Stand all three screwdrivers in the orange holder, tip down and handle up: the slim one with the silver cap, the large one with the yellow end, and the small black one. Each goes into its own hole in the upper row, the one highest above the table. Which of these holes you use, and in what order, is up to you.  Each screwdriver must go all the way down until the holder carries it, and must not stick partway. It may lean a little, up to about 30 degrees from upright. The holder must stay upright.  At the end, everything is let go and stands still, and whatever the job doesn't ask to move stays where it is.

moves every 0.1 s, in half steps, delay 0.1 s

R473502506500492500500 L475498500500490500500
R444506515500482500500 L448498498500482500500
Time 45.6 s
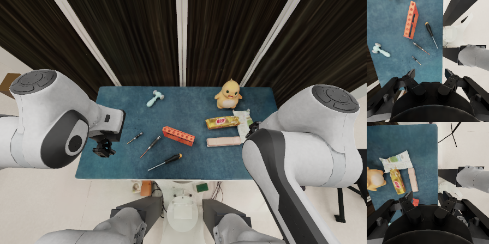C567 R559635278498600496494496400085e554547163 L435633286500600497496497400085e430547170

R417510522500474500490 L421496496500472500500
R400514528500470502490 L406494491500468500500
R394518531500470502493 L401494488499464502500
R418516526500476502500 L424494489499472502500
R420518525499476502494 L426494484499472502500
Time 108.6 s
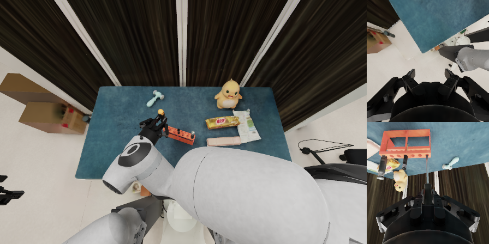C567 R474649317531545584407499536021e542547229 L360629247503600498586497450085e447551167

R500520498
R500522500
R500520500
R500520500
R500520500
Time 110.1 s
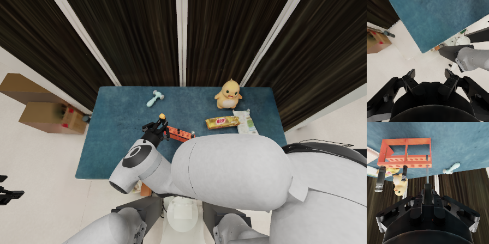C567 R474659317531545584406499535021e541552238 L360629247503600498586497450085e447551167

R498518500
R498518500
R500516500
R500518500
R500518502
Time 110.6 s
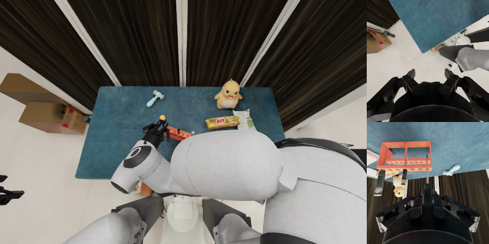C567 R474662316531545584406499535021e540554241 L360629247503600498586497450085e447551167

R500516502
R499518502
R498518500
R498516500
R498518500
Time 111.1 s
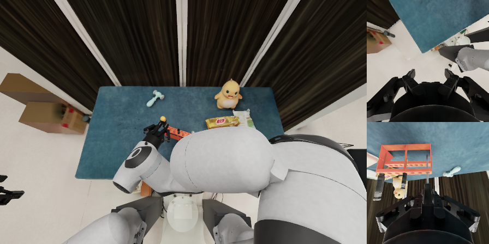C567 R474665316531545584406499535021e540555243 L360629247503600498586497450085e447551167

R500518502
R500516502
R500518502
R498518500
R498516500
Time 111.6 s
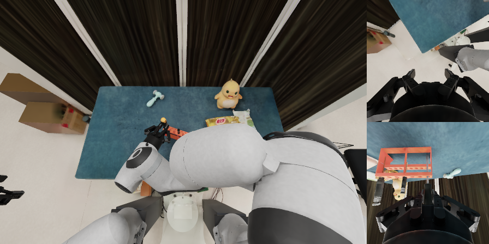C567 R474669316531545584406499535021e539557245 L360629247503600498586497450085e447551167

R498518500
R499518502
R500516502
R500516502
R500518502
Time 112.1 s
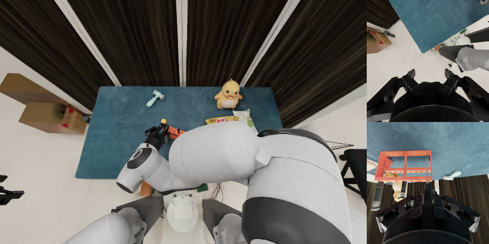C567 R474672316531545584406499535021e538559247 L360629247503600498586497450085e447551167

R499516502
R498516500
R498518500
R498520500
R500526500
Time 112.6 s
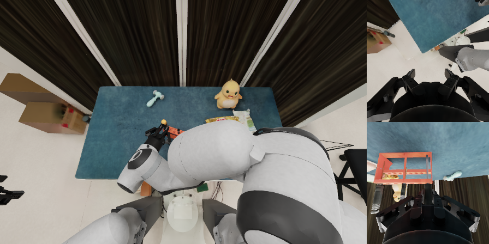C567 R474673316532543585406499535021e537560249 L360629247503600498586497450085e447551167

R500532500
R500536500
R500500500500500500490
R500500500
hold
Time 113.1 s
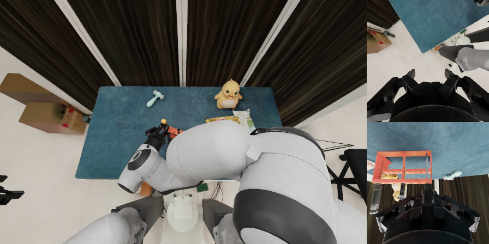C567 R474673317532542585406499535021e536560249 L360629247503600498586497450085e447551167

hold
R500500500500500500527
R500500500500500500527
R500500500500500500527
R502500500500500500519
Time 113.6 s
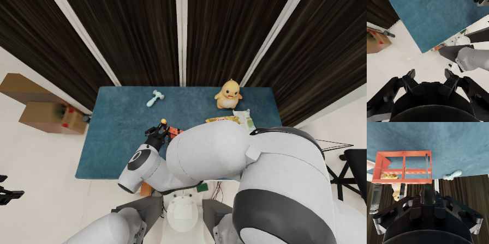C567 R474673317532541585406499535038e536560249 L360629247503600498586497450085e447551167

R502500500500500500510
hold
hold
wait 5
R493494479490500502500
R486488458483500506500
